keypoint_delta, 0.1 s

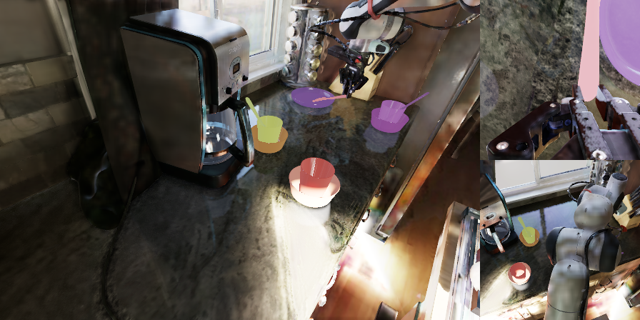R 440 384 951, -1 100 1, -36 -1 93, 21. Camera 442, 1 61 79, 100 -2 0

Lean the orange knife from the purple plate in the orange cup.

R506491506494499517508500478
